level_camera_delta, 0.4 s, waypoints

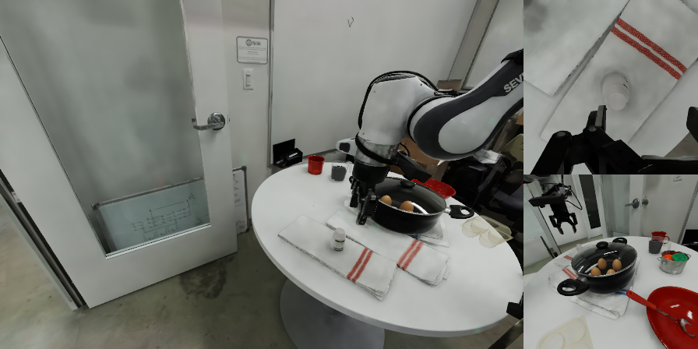R 262 358 454, 0 100 -1, -17 -1 -99, 72. Camera 516, 0 46 89, 100 -1 0

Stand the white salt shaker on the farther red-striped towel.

done
